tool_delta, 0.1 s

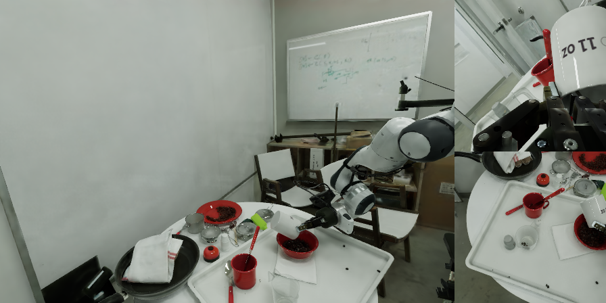R 247 517 754, -92 7 -38, -26 61 75, 8. Camera 647, -2 24 97, 100 6 0

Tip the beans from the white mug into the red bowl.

R506497502503504497492
